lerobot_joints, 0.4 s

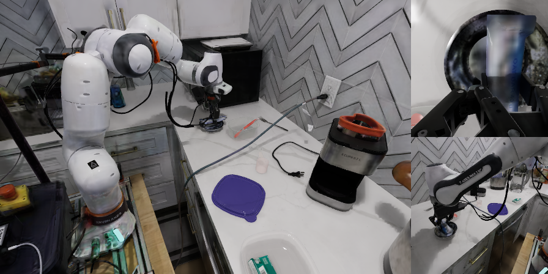R joints 16 15 10 -109 -4 127 39, 563 265 47, 1 0 -100, 21 98 0, 42. Camera 120 -563 592, 35 74 -57, 90 -44 -2
{"j1.pos": 16.3, "j2.pos": 15.4, "j3.pos": 9.6, "j4.pos": -109.0, "j5.pos": -4.0, "j6.pos": 126.7, "j7.pos": 39.3, "grip.pos": 47}

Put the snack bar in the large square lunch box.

{"j1.pos": 11.3, "j2.pos": 0.3, "j3.pos": 6.1, "j4.pos": -118.4, "j5.pos": -0.5, "j6.pos": 120.7, "j7.pos": 36.2, "grip.pos": 29}
